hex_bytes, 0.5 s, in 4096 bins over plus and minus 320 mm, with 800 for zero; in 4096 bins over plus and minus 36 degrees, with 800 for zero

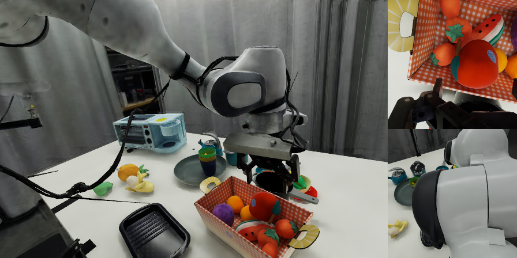R 144 335 428, 0 100 1, -79 -1 61, 88. Camera 486, -5 32 95, 99 15 0

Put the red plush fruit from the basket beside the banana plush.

800800800800800800000
